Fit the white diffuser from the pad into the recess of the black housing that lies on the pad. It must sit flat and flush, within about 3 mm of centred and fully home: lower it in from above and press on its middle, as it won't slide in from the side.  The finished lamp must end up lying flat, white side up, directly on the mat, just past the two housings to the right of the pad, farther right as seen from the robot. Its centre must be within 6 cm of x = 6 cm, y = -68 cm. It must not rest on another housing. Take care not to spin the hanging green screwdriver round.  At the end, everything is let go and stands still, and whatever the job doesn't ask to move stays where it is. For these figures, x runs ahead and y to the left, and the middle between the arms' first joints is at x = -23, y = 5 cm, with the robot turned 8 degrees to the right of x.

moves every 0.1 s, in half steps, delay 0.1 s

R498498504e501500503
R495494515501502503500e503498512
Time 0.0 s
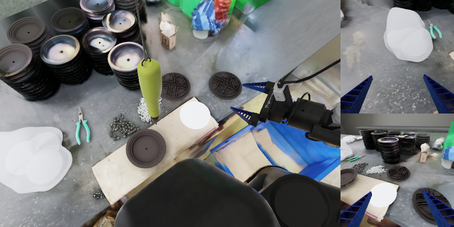C566 R553650329416525549550500586104e621605233 L375653224478557579597500526103e434618122

R488486532502504505500e504498524
R482482544501506507500e508498536
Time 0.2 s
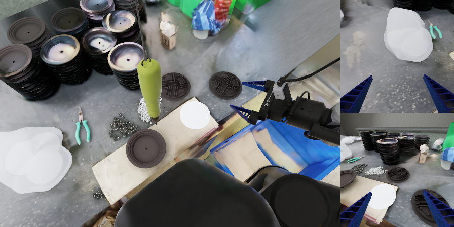C566 R552649331417524550551501586104e621604235 L375653224478557579597500526103e434618122

R476478557501508507500e507496547
R471476568500510509500e506494558
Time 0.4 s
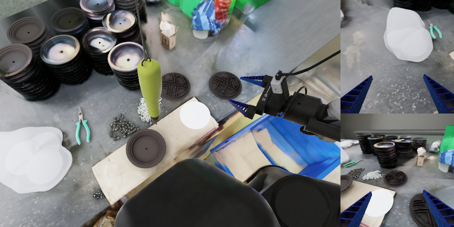C566 R550647337417521552554502584104e622604239 L375653224478557579597500526103e434618122

R466476575498512508500e505492566
R462484579495514506500e502490573
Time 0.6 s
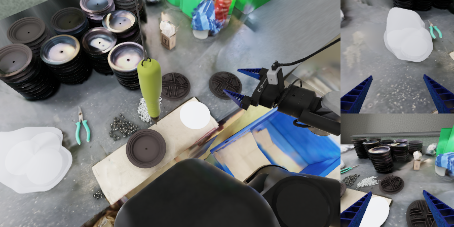C566 R547645344419519556557504582104e622603245 L375653224478557579597500526103e434618122

R456490581493514506500e496488582
R451498579489514504500e490486588
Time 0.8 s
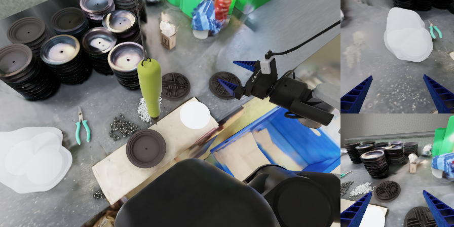C566 R543643353422518560562508578104e622602253 L375653224478557579597500526103e434618122

R447512573485514500500e483484589
R442526564480512495500e475482592
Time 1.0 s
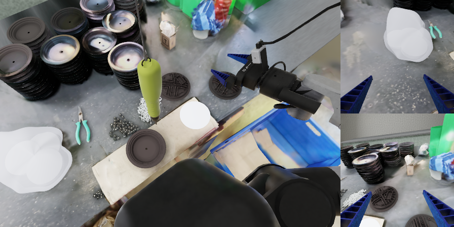C566 R538643361425520563566512574104e621600262 L375653224478557579597500526103e434618122

R438536553478512490500e467480591
R436546539476510485500e459478589
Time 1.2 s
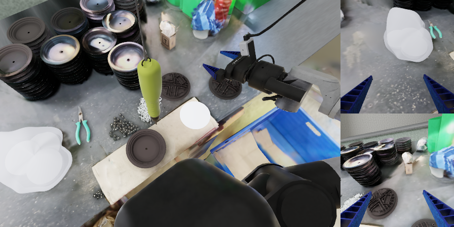C566 R532647368429527565570516569104e618598272 L375653224478557579597500526103e434618122

R434558520473506481500e452476586
R437564504471506476500e445476581
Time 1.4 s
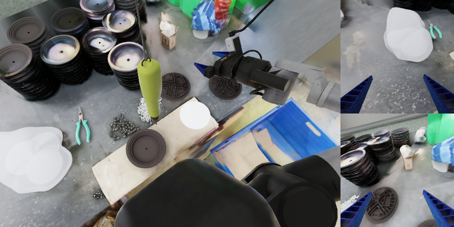C566 R525653371433538564574519565104e614596281 L375653224478557579597500526103e434618122

R443568485469504472500e442474574
R449568468470500469500e437472566
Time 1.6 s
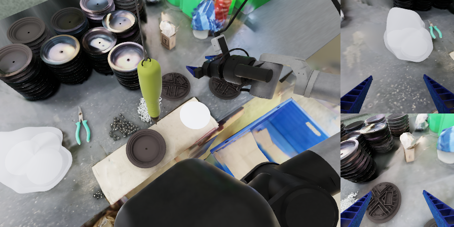C566 R519660371439551561577519561104e608593290 L375653224478557579597500526103e434618122

R459564455471496467500e434472558
R468564441472494465500e435476551
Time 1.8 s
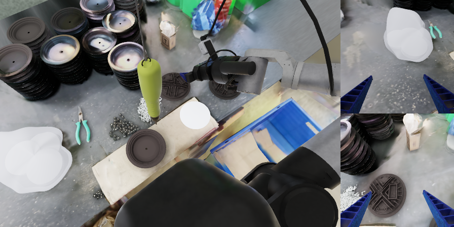C566 R514667367446564554579517559104e601590296 L375653224478557579597500526103e434618122

R479556435473494463500e432474544
R487544432476492465500e433472535
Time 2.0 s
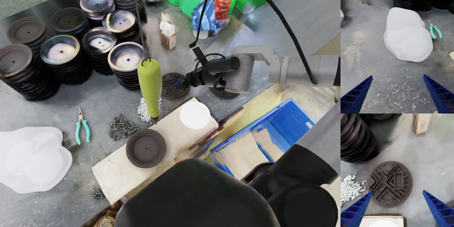C566 R512674360454576545580513559104e594588301 L375653224478557579597500526103e434618122

R495534434480492467500e439476527
R502528437481492469500e445480523
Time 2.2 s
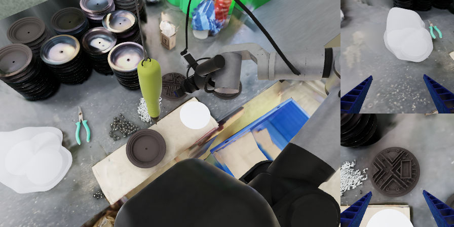C566 R511679352463585537579508560104e588585305 L375653224478557579597500526103e434618122

R503518444483492475500e452484518
R505512456488494479500e462486511
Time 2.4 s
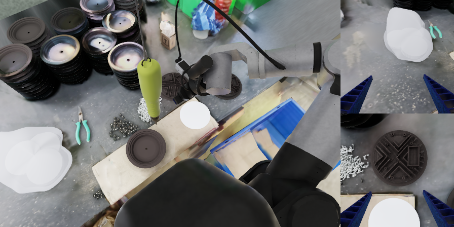C566 R511681346472591530578504562104e582583307 L375653224478557579597500526103e434618122

R506508468492496483500e472490509
R502502481495496491500e483494503
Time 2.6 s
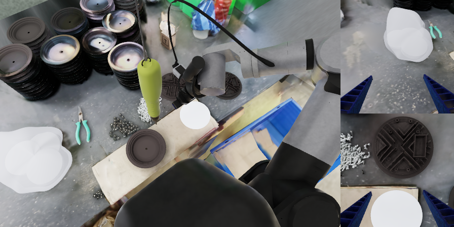C566 R512683341478594525577501563104e579582308 L375653224478557579597500526103e434618122

R499500493e493498501
hold
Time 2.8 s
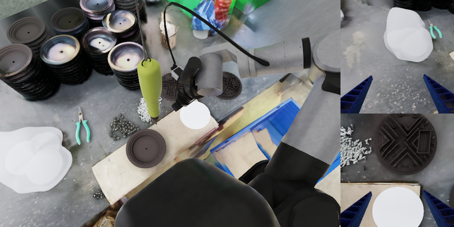C566 R512683340480595524577500564104e578581308 L375653224478557579597500526103e434618122

hold
hold
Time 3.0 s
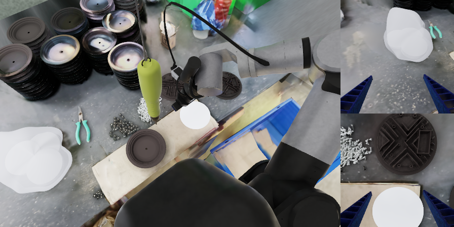C566 R512683340480595524577500564104e577581308 L375653224478557579597500526103e434618122

hold
R502504501500500500472
R503506499500500500472
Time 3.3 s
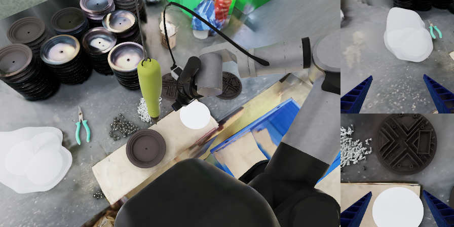C566 R512683340480595524577500564098e577581308 L375653224478557579597500526103e434618122

R501506498500500500484
R499506497
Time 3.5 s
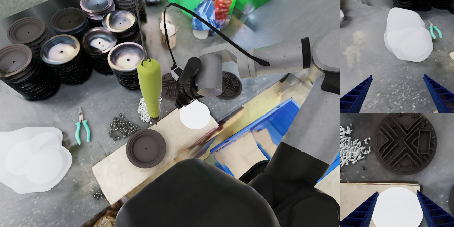C566 R512683340480595524576500564077e577581308 L375653224478557579597500526103e434618122

R498508499
R501508498
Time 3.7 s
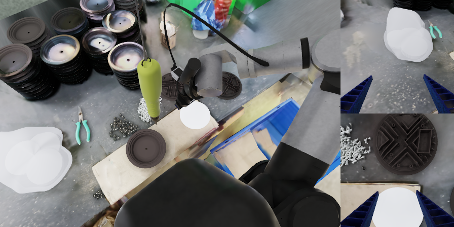C566 R512684340480595524576500565076e577582309 L375653224478557579597500526103e434618122

R503506499
R501506498
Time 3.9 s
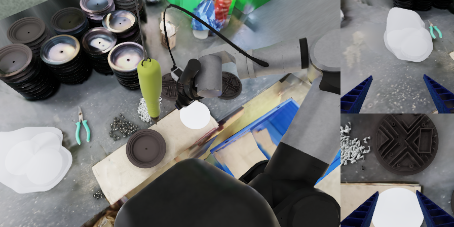C566 R512685340480595524576500565076e577582309 L375653224478557579597500526103e434618122

R500508500
R501508498
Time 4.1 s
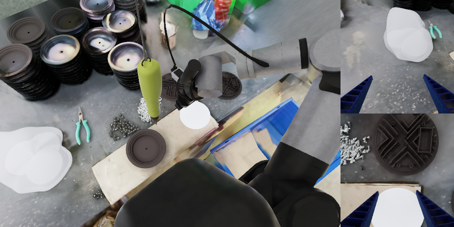C566 R512685340480595524576500565076e577582309 L375653224478557579597500526103e434618122

R501506498
R501506498
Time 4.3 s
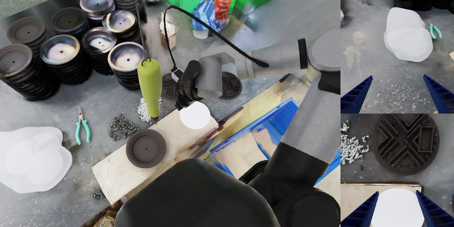C566 R512686340480595524576500564076e577582309 L375653224478557579597500526103e434618122

R501508498
R499508497
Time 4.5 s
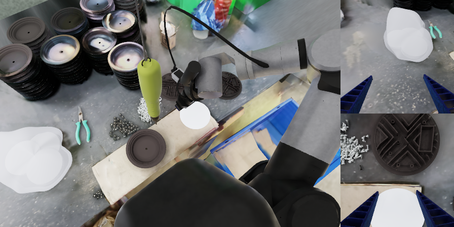C566 R512686340480595524576500564076e577582309 L375653224478557579597500526103e434618122

R499508497
R501508498
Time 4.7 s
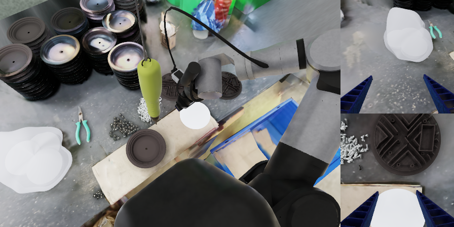C566 R512687340480595524576500564076e576582309 L375653224478557579597500526103e434618122

R501508498
R501506498
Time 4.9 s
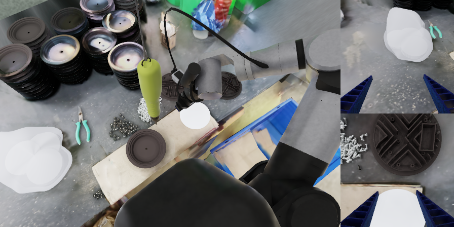C566 R512688340480595524576500564076e576582309 L375653224478557579597500526103e434618122

R500506500
R498506499
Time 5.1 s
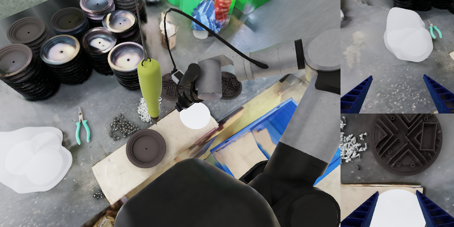C566 R512688340480595524576500565076e576583310 L375653224478557579597500526103e434618122

R500506500
R500506500
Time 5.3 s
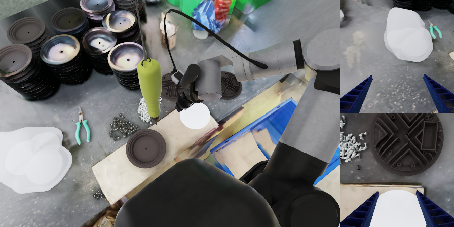C566 R512689339480595524576500565076e576583310 L375653224478557579597500526103e434618122

R500508500
R500506500
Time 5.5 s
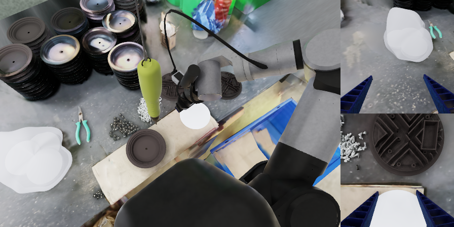C566 R512689339480595524576500565076e575583310 L375653224478557579597500526103e434618122

R500506500
R500500500
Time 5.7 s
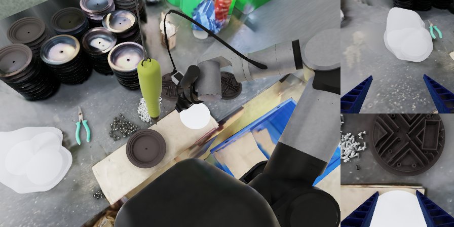C566 R512690339480595524576500565076e575583310 L375653224478557579597500526103e434618122

hold
hold
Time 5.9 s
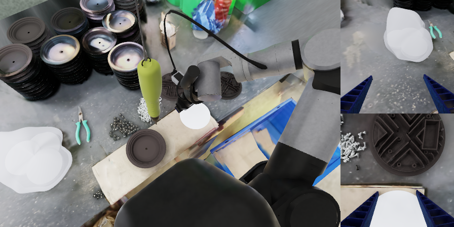C566 R512690339480595524576500565076e575583310 L375653224478557579597500526103e434618122

R503496499
R503496499
hold
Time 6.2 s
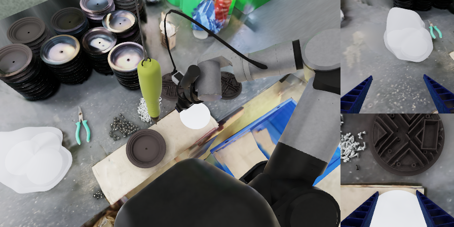C566 R513690339480595524576500564076e575583310 L375653224478557579597500526103e434618122

hold
hold
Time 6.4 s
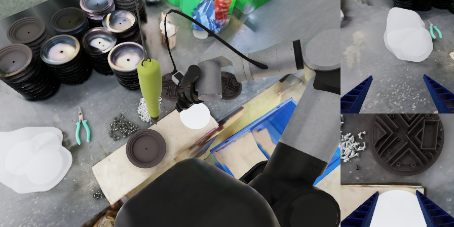C566 R513689339480595524576500564076e576583310 L375653224478557579597500526103e434618122

R502500496
R502502495
R507502485
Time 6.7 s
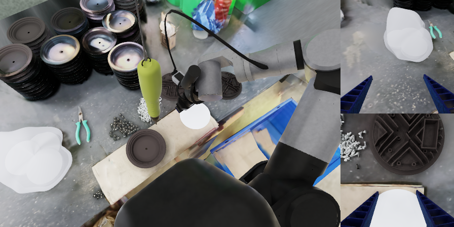C566 R513689339480595524576500565076e576583310 L375653224478557579597500526103e434618122

R512502479
R514500474
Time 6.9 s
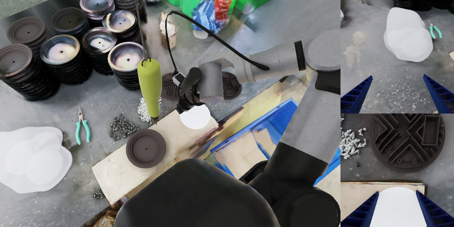C566 R514690337480595524576500564076e577583309 L375653224478557579597500526103e434618122

R514500474
R512500473
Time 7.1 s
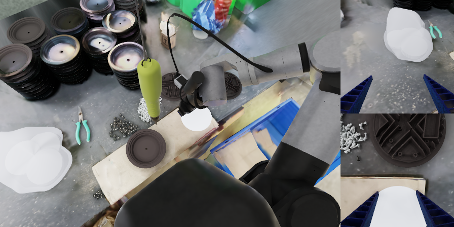C566 R515690335480595524576500564076e579583309 L375653224478557579597500526103e434618122

R511500476
R513502477
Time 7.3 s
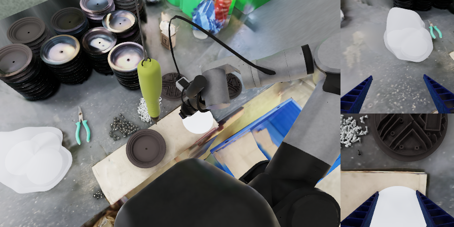C566 R516690332480595524576500564076e581583308 L375653224478557579597500526103e434618122

R513502475
R515502472
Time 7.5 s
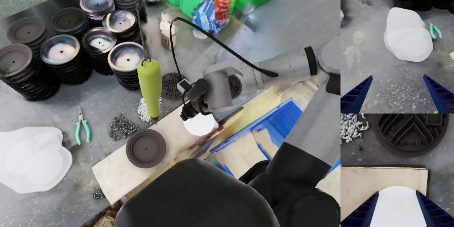C566 R518690330480595524576500564076e582583307 L375653224478557579597500526103e434618122

R515500472
R514500474
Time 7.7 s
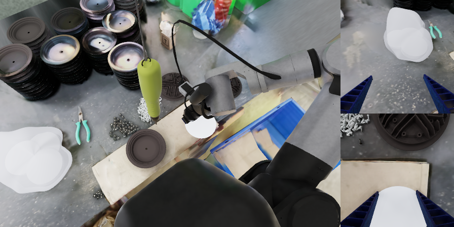C566 R519690328480595524576500564076e584584306 L375653224478557579597500526103e434618122

R513500477
R505486489
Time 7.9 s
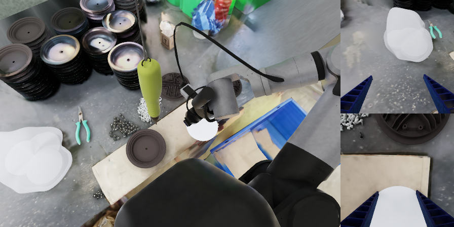C566 R521690325480595524576500565076e586584305 L375653224478557579597500526103e434618122

R501472498
R502446501502500501460
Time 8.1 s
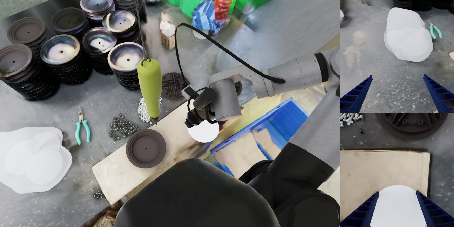C566 R522688324480595523577500564076e588584304 L375653224478557579597500526103e434618122

R509426495502500501460
R515418496501500503468
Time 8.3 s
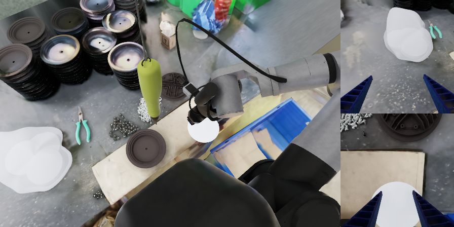C566 R523682323481595523577500564052e592585302 L375653224478557579597500526103e434618122

R520418496501500503487
R510450498
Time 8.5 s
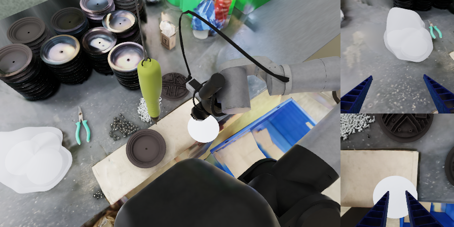C566 R525674323481595523577500564032e597587299 L375653224478557579597500526103e434618122

R499482502
hold
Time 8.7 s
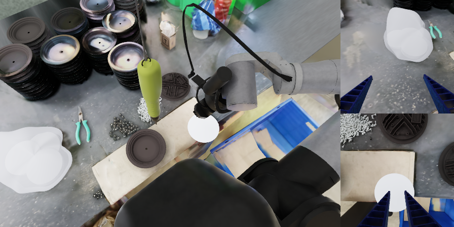C566 R526670322480595524577500564030e599588297 L375653224478557579597500526103e434618122

hold
hold
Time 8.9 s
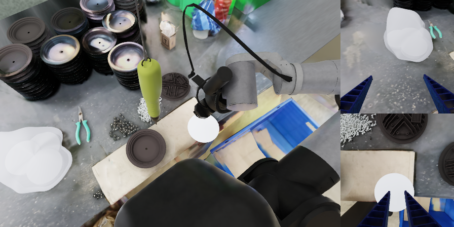C566 R526670322480595523577500564030e600588297 L375653224478557579597500526103e434618122

R500500500e503502499
R508506497495502502500e511510494
R519514493489508506500e525520485
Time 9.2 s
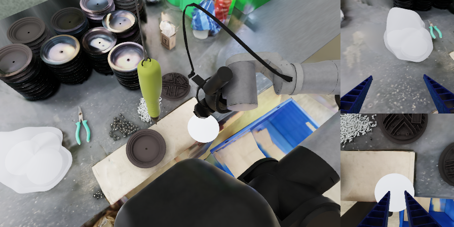C566 R526670322480595523577501564030e600589297 L375653224478557579597500526103e434618122

R527518490482512510500e536532475
R530522483478514514500e544542465
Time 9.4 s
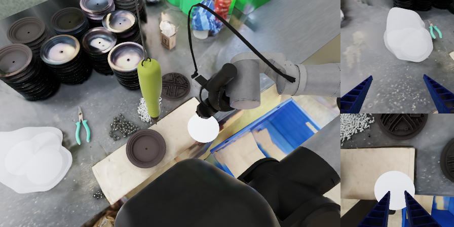C566 R528671321478596519578506562030e603591295 L375653224478557579597500526103e434618122

R534528478474518519500e549550454
R535530472469520523500e553558443
